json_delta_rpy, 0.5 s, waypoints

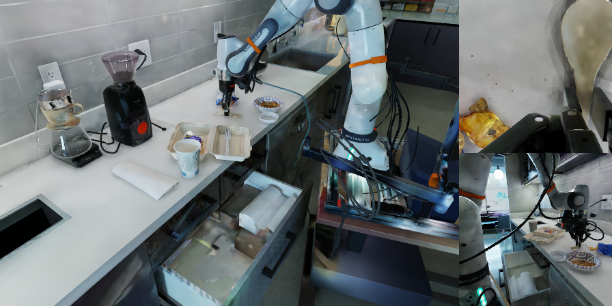R 577 -63 17, 1 1 -100, -10 100 1, 12. Camera 173 1139 630, 26 -79 -56, -95 -31 0

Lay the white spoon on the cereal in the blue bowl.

{"arm": {"position": {"x": 2.4, "y": -1.4, "z": 0.0}, "rotation": {"roll": -0.3, "pitch": 0.2, "yaw": 0.0}, "grip": 0.01}}
